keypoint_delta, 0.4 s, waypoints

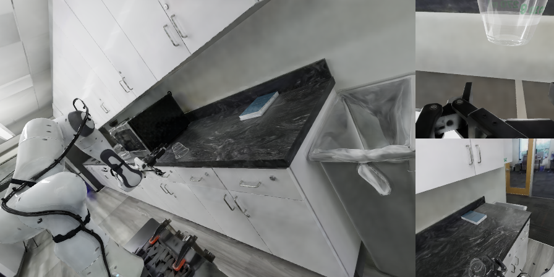R -473 264 1145, 80 -14 58, -58 1 81, 87. Camera 382, -19 30 93, 85 53 0

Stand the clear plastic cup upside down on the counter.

done
